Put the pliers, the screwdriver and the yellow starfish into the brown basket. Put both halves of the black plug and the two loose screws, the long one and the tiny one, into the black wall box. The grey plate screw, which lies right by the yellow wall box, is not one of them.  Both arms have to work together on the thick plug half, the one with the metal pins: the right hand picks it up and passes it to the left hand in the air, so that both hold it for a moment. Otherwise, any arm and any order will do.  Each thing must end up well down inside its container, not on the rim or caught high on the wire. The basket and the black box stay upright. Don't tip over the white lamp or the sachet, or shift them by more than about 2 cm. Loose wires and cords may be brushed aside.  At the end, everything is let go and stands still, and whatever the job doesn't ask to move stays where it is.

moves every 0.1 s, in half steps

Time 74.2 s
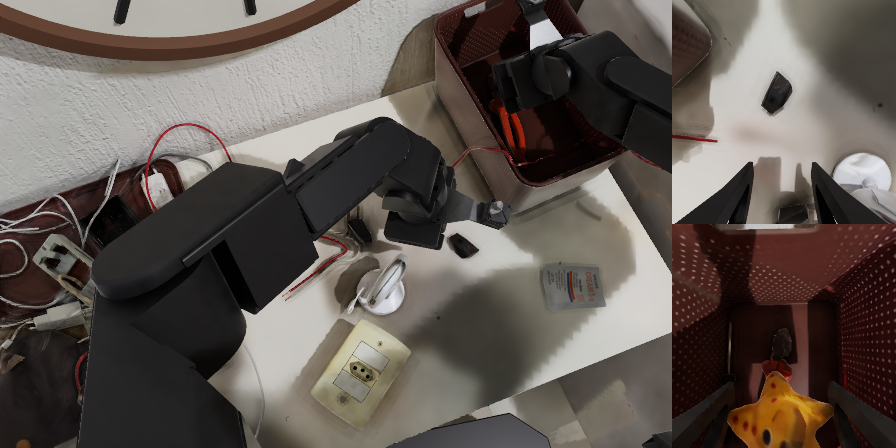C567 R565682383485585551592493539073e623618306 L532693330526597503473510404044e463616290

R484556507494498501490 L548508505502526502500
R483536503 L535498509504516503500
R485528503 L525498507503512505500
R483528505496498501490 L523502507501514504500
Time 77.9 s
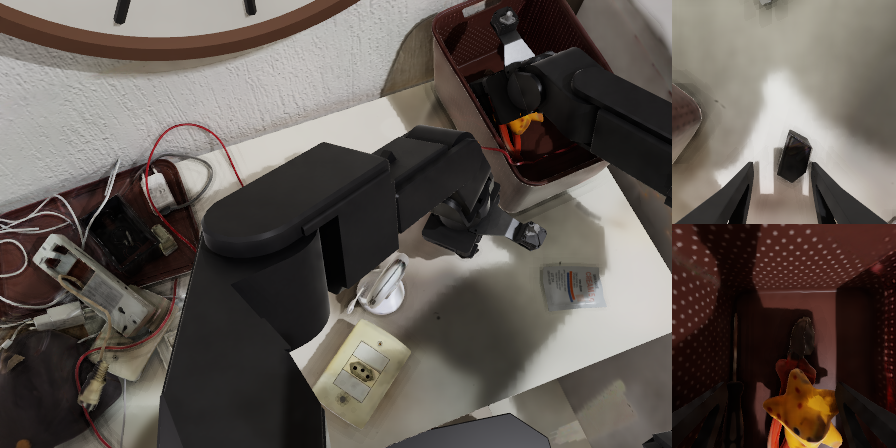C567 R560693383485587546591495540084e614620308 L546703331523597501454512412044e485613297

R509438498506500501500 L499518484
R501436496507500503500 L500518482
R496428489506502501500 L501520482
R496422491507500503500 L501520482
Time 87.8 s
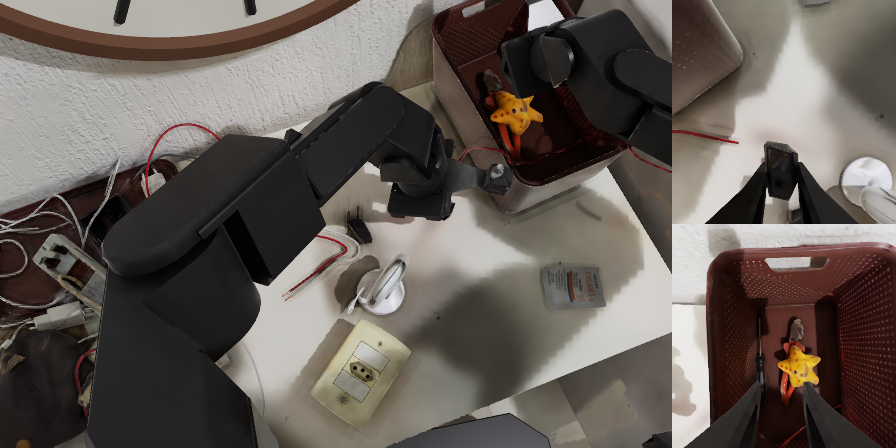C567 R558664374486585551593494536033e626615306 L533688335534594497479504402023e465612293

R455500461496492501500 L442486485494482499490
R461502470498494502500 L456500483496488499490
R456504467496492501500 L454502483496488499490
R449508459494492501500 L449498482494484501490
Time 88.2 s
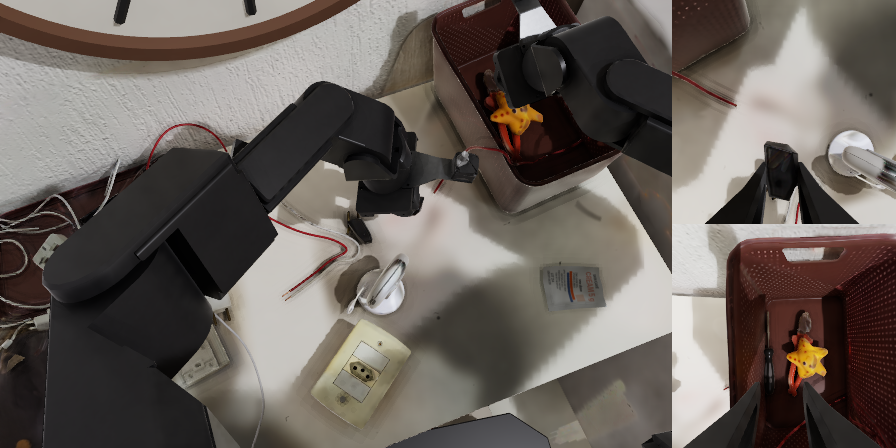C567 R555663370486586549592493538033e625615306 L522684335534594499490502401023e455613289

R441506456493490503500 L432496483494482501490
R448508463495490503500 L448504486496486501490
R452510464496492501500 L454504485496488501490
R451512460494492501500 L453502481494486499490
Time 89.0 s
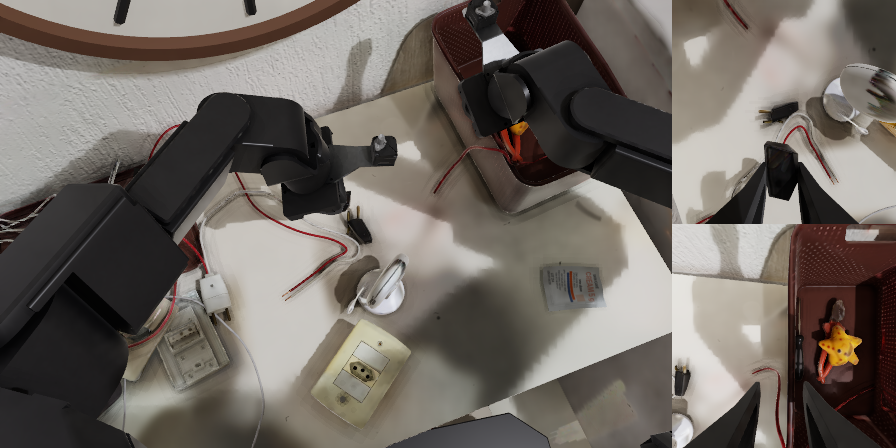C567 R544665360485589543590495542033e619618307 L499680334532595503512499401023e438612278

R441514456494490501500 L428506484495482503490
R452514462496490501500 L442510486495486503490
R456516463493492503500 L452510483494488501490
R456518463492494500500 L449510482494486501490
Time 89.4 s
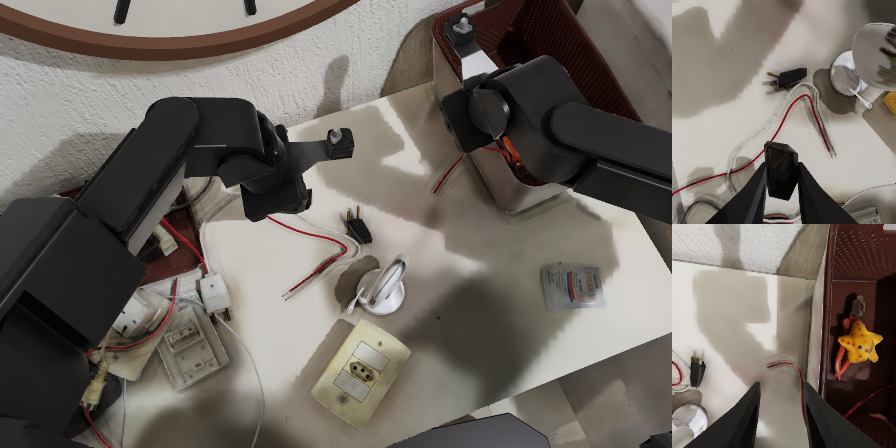C567 R539666356483590541589496545033e616619308 L489679334531595504521498402023e432610274

R447520457492492500500 L426512481495482503490
R454516464494492501500 L444514483495486503490
R460520466494494501500 L449514482494488501490
R460524466494494499500 L446514483494486501490
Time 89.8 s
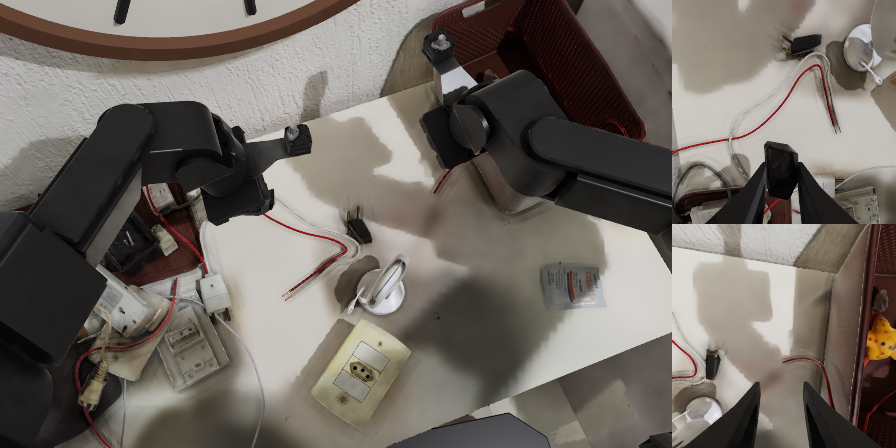C567 R533669351482591537588497548033e612621308 L476678333528596506531497405023e426608269

R453530458490492498500 L422516482493480505490
R460522466492494500500 L440518482493484503490
R467526473492496498500 L440522482493484503490
R467532471493496496500 L436522483492482500490
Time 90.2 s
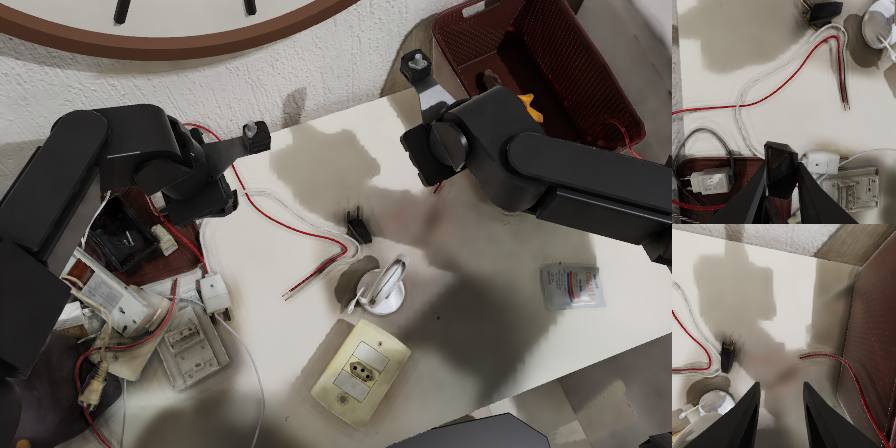C567 R528672346482592534586498551033e608623308 L464678332526596508540496408023e422606265

R460538464491494496500 L418522482491480502490
R466530467492494498500e469506502 L434522483493484505490e488506477
R471530472492496498500e471504502 L438520486493484503490e492508480
R471532474491496496500 L438526484492482500490
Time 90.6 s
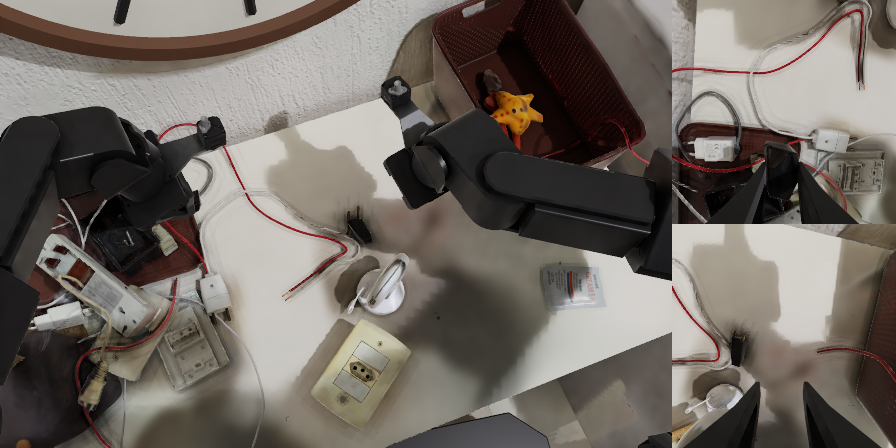C567 R524678341483594529585499553033e604624308 L452678332525596508549495413023e419605261

R462532474491496496500 L416530479491478504490
R464526474492496498500 L433526478493484505490
R468530475492496498500 L436530481493486505490
R471540472491496496500 L436538483491484502490
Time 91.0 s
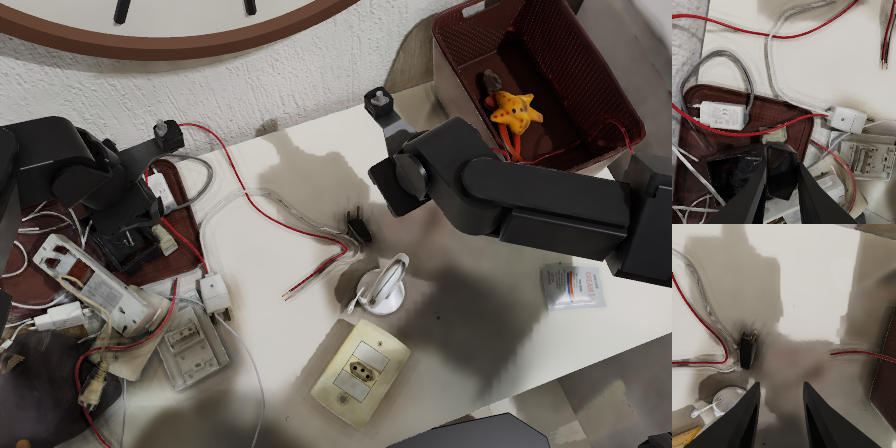C567 R520681340485595526584499554033e599626307 L440681330523597508557493418023e418604259

R468548465489496496500 L420542482491480506490
R470536467490496498500 L442534486493486505490
R473536472490498498500 L470546488493492505490
R473540474491498496500 L483556493495494505490
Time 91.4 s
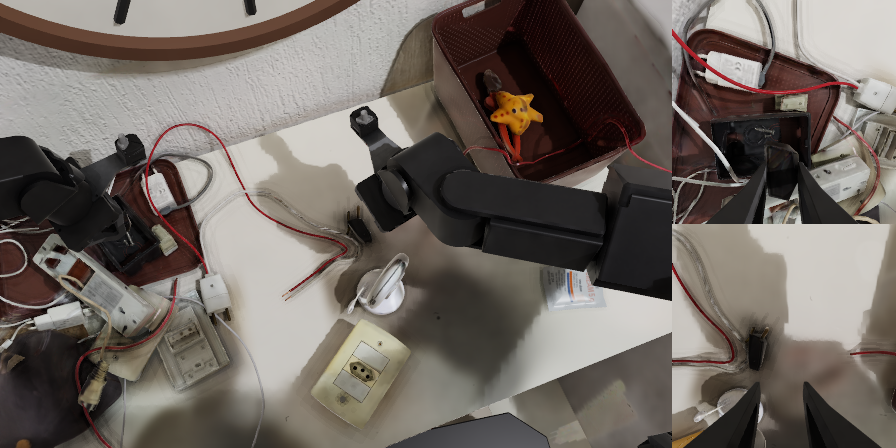C567 R517687337486597522583499555033e595628306 L429687328520598508565493424023e418604260

R471542470491496496500 L495558493493496503490
R473534470492496498500 L510554492491500502490
R478532475493498496500 L512546490493500503490
R480530478493498496500 L510538492
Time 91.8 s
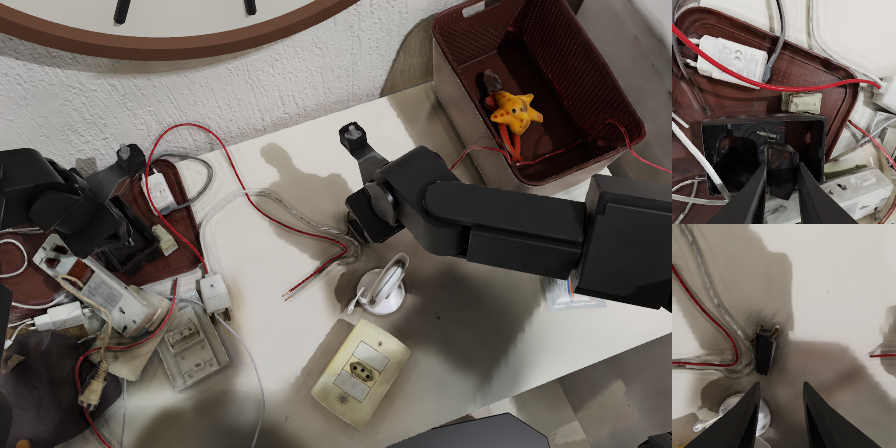C567 R515693334488597519583499556033e591629305 L428694328519598507567492426023e421606263

R477528475492498498500 L510536490493502503490
R478524475492498498500 L512536490493504503490
R482524478494498499500 L514534491496504501490
R482522478494496499500 L512528492
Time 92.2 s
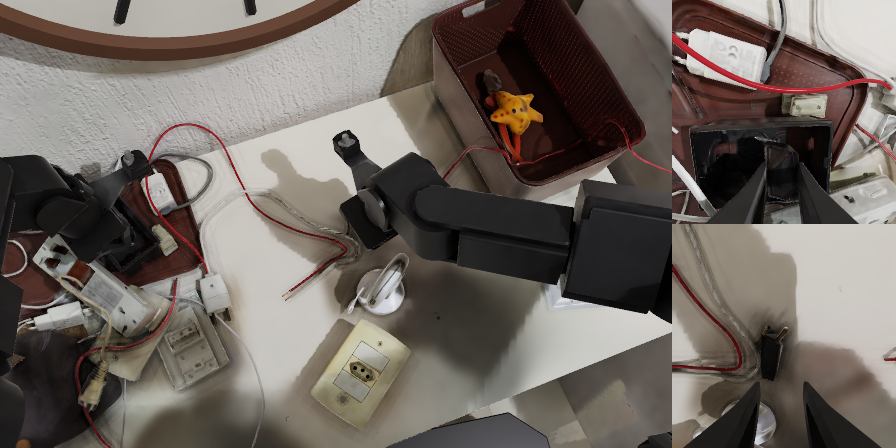C567 R514696333489598518583499556033e589630304 L428697328519598507567492426023e423607264

R480522476492496498500 L510528492493502503490
R480520478494498499500 L514528493493502503490
R482514480 L515522495
R484510480 L511516496
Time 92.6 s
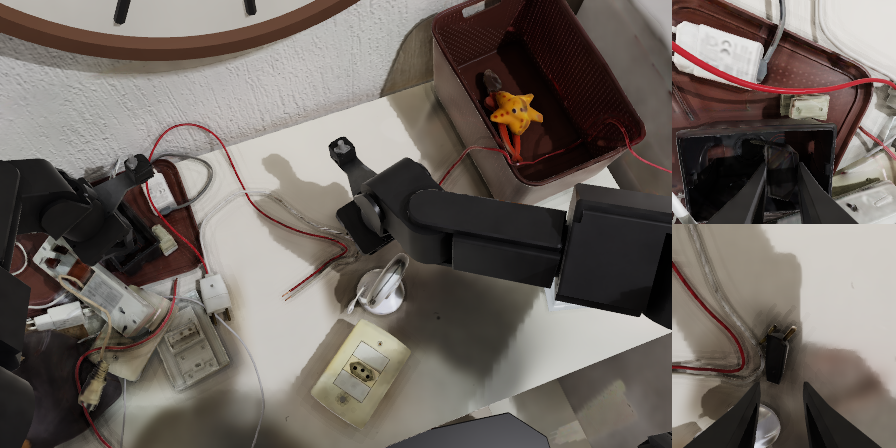C567 R513698332490598516582499557033e587631304 L428699327519598506567491426023e424608266

R485508483 L509514494
R485508485 L509514494
R485508483 L513514496
R485506483 L513514496
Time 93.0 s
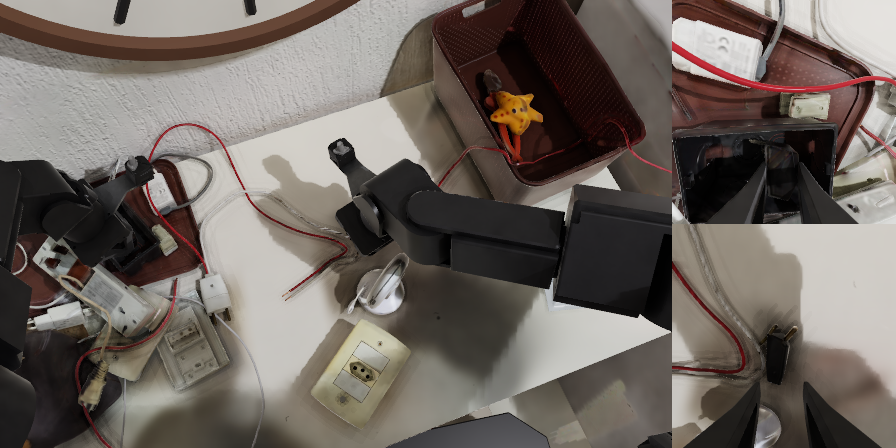C567 R512698331490598516582499557033e587631304 L429700327518598505567491426023e424608266

R487504485 L511512496
R493502495 L505506497
L499504496
L499504496
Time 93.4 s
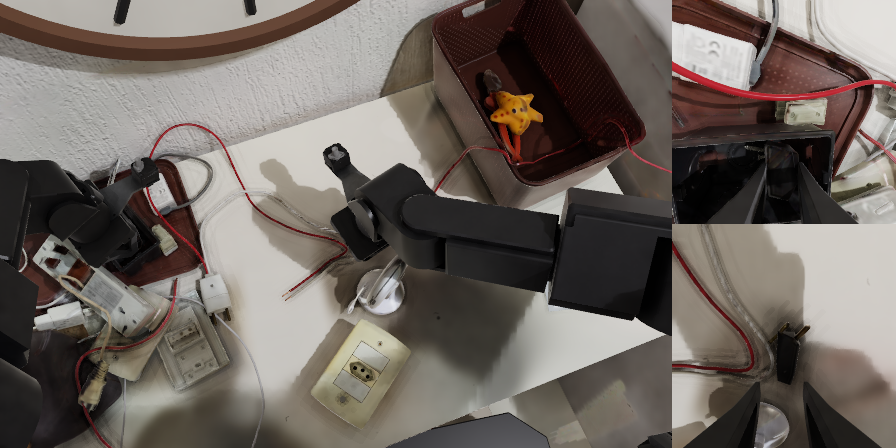C567 R511699330490598515582500557033e586631303 L429701327518598504566491426023e425608267

hold
hold
hold
R500510502 L502500500500500500514
R499522504 L500500500500500500510
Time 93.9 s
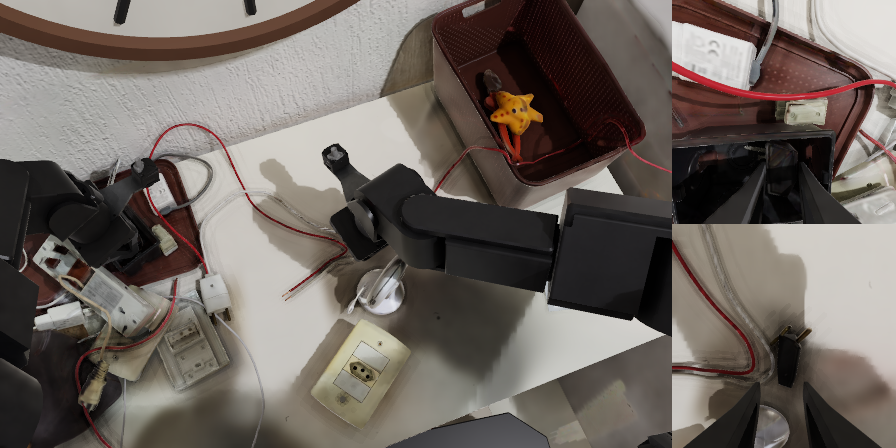C567 R511700331489598515582500558033e585631303 L429701327518598504566491426028e425608267

R502526502 L500498500500500500506
R504524503
R502518502 L502478500
R502514502 L502458500502500498500
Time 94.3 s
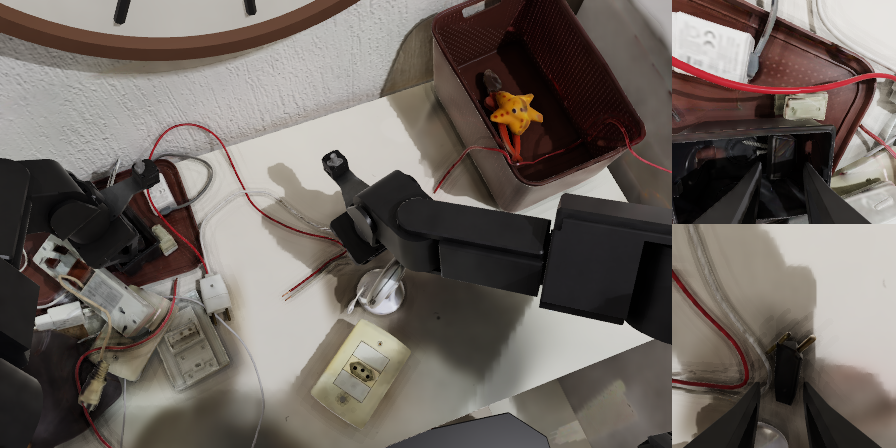C567 R511705331490598515581500558033e584632302 L430700327516599502566491425032e424608266

R500510500498500500467 L507432507507502493500
R500506500498502500467 L486422497507498495500
R502502502500502500481 L481442492507498497500
R504502501500502500485 L489472494
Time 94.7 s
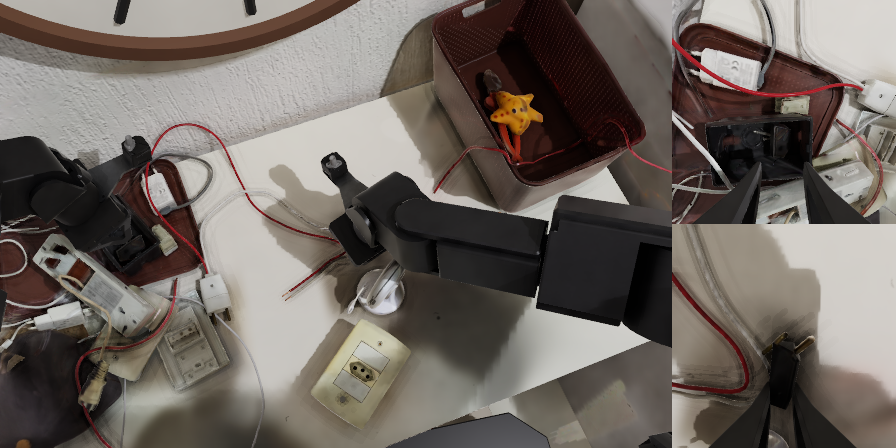C567 R510705331489598514581500558016e583633302 L430689328518598505565492424032e419605261

R504502501500502500485 L495492493
R504502501500502500485 L497496493
R504502501 L495494493
R504492499 L495494493
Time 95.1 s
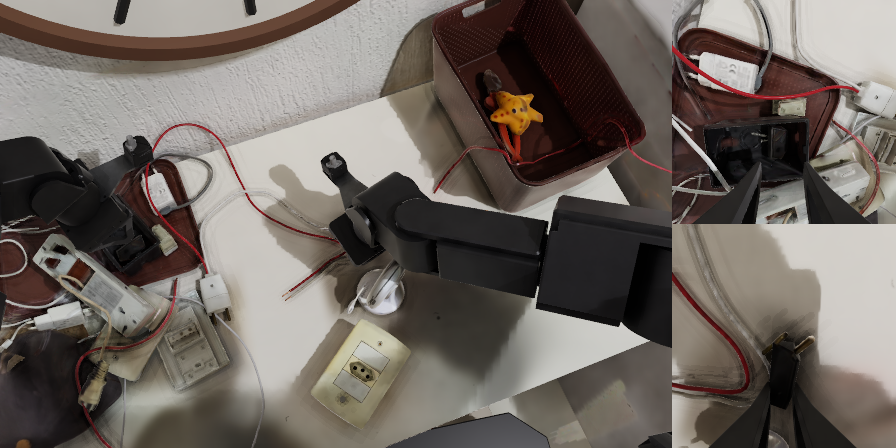C567 R510705331489598514582500558016e583633302 L431688328519598506565492424032e419605260

R504482499 L489496494
R502466498 L491496496
R502456500 L496496499
R500460508504496503490
